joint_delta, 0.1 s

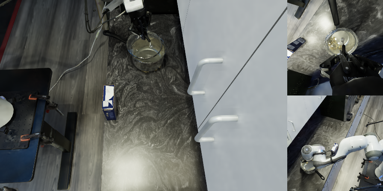R joints 28 35 -7 -78 -13 120 69, 722 233 180, 21 -18 -96, 68 73 1, 14. Camera 675 -422 880, 3 45 -89, 100 -7 0

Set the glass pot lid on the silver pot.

R503517493527484498505486
